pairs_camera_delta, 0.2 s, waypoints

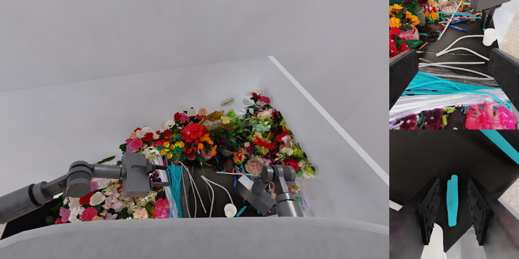R 253 375 910, -4 68 73, 67 56 -49, 24. L -121 194 775, 78 21 59, 27 74 -62, 68. Base. Camera 971, -2 -64 -77

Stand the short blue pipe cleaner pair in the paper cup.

R: position x=+0 y=+2 z=+2 grip=-1 | L: position x=+0 y=+0 z=+0 rotation rx=-0.1 ry=-0.1 rz=+0.0 grip=-1 | base forward=+0 left=+0 turn_left=+0.0
